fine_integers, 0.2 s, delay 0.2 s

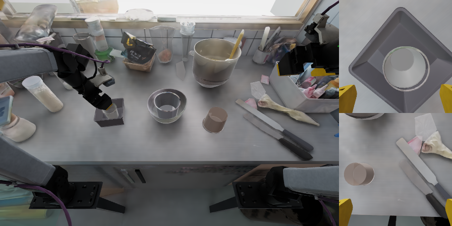R 269 -379 323, 47 1 -88, 2 -100 0, 93. L 337 284 121, 23 -17 -96, -63 -77 -1, 81. Camera -75 1 568, 61 -1 -79, 0 -100 1
26915,-37872,32265,-30401,-252,-7555,9300,33692,28407,12070,28492,-10216,4242,8079

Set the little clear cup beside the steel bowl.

26915,-37871,32266,-30401,-253,-7555,9300,33405,27731,11694,28091,-10546,4117,7974
